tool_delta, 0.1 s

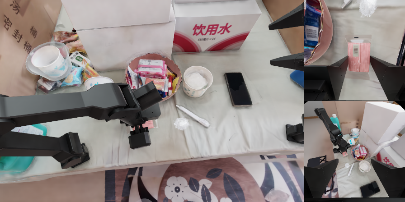R 233 233 231, -75 62 21, 25 -1 97, 86. L -38 566 184, 22 97 12, 22 7 -97, 49. Camera 619, 0 90 43, 100 0 0

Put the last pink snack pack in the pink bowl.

R500500500500500500500 L515488461497501516494
